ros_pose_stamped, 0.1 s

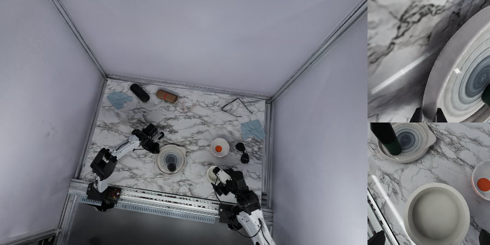R 166 -247 210, 34 53 -78, 81 -58 -3, 94. L 284 124 28, -20 -45 -87, -32 -81 49, 16. Camera 64 -65 1439, 29 4 -96, 15 -99 1
right_pose: {position: {x: 0.1662, y: -0.2470, z: 0.2099}, orientation: {x: -0.840, y: -0.427, z: -0.290, w: 0.168}}
right_gripper: {position: 0.0942}
left_pose: {position: {x: 0.2844, y: 0.1244, z: 0.0285}, orientation: {x: 0.949, y: -0.185, z: -0.060, w: 0.246}}
left_gripper: {position: 0.0157}

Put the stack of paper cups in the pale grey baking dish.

right_pose: {position: {x: 0.1589, y: -0.2550, z: 0.2072}, orientation: {x: -0.807, y: -0.463, z: -0.310, w: 0.194}}
left_pose: {position: {x: 0.2845, y: 0.1244, z: 0.0284}, orientation: {x: 0.949, y: -0.185, z: -0.060, w: 0.246}}
left_gripper: {position: 0.0154}
